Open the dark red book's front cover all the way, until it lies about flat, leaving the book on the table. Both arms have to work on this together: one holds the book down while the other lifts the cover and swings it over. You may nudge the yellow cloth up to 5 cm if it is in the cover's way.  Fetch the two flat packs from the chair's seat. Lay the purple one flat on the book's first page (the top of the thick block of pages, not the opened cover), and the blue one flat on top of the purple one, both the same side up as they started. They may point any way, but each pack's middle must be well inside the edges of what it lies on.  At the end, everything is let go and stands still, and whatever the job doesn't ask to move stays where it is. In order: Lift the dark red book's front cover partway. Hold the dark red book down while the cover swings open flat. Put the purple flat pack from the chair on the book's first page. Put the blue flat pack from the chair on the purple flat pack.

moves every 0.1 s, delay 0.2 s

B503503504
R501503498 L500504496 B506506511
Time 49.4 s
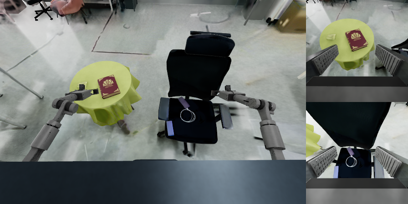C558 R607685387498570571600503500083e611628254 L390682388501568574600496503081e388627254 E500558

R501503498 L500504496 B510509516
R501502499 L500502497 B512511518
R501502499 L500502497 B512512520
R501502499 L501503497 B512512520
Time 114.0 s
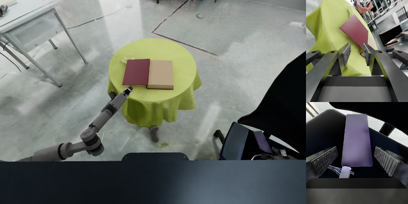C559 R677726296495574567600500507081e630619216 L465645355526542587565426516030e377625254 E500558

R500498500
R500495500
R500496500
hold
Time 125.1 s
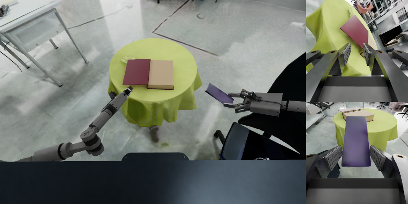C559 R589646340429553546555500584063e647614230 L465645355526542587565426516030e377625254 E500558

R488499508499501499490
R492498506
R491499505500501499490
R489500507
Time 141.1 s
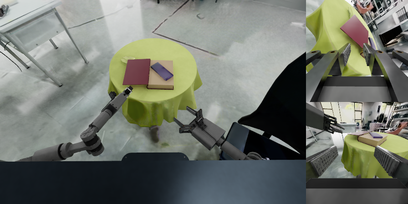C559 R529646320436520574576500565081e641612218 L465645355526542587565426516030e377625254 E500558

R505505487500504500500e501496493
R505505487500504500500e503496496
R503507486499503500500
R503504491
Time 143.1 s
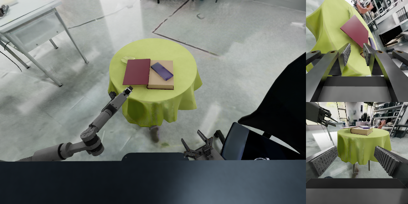C559 R540654296459521588591501542081e634603197 L465645355526542587565426516030e377625254 E500558

R505506487499504500500
R503504491
R503503491500503500500
R505504489500504500500
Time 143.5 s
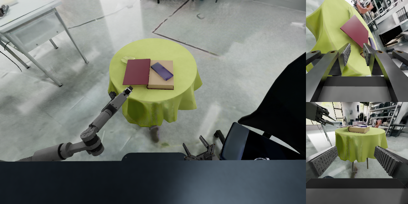C559 R541656291463522590593501538081e631602193 L465645355526542587565426516030e377625254 E500558

R505507487499504499500
R505506488499504499500
R505506488499504500500e495498496
R506506488499504500500e496499497
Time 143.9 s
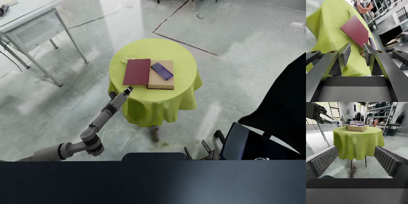C559 R544658287469523592595500532081e629601190 L465645355526542587565426516030e377625254 E500558

R505506487499503500500
R505505487500504500500
R503504491
R503505492499503500500
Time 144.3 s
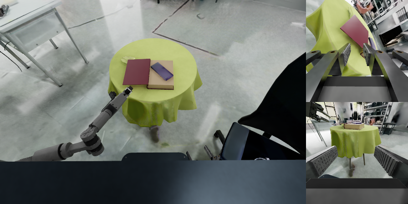C559 R547660282474523594596500526081e626600188 L465645355526542587565426516030e377625254 E500558

R506505491499504500500
R507506489499504500500
R507507488498503500500
R506507488498504500500
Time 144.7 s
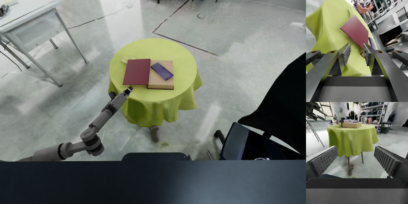C559 R549662278479524595598500521081e623599186 L465645355526542587565426516030e377625254 E500558

R506506489499504500500
R506507489499504500500
R507507489499504499500
R504505492
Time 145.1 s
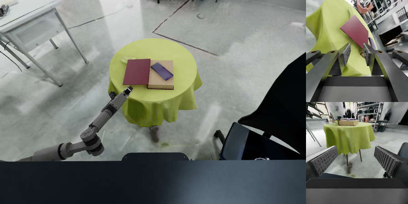C559 R552665273484526595599501516081e621598184 L465645355526542587565426516030e377625254 E500558

R504505493498502500500
R507507491498503500500
R508507490498504500500
R508508490498504500500
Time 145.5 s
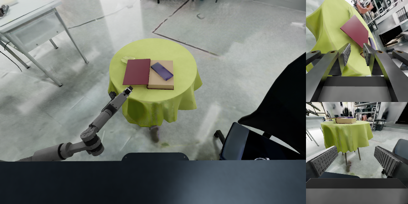C559 R553667270487527595599501513081e619597182 L465645355526542587565426516030e377625254 E500558

R508508490498504500500e498503502
R508508490498504500500e499503503
R506507491498503500500
R507507491498503500500
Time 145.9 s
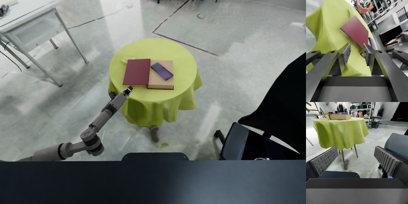C559 R558670265495531595600501505081e616596181 L465645355526542587565426516030e377625254 E500558

R505505494
R505506494498503500500
R508508493497504500500
R509509493497503500500e501502502
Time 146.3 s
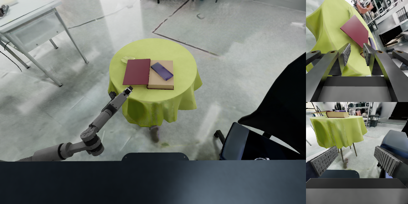C559 R560673262498533594600501502081e616596181 L465645355526542587565426516030e377625254 E500558

R509509493497503500500e503504504
R508508493497503500500
R509508493497503500500
R509509493497504500500
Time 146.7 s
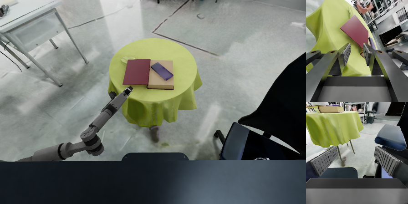C559 R564676259503537593600501496081e615596180 L465645355526542587565426516030e377625254 E500558

R509509492497504500500
R506506495e502503503
R507506496498502500500e505504505
R508508496497502501500
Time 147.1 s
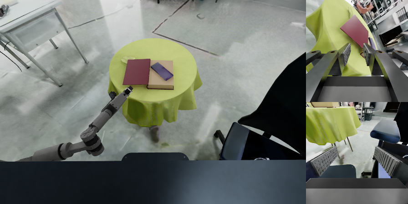C559 R569680256509541591600501490081e614596180 L465645355526542587565426516030e377625254 E500558

R509509495497503501500
R510509495497503500500
R510509495496503500500
R510509495496503500500
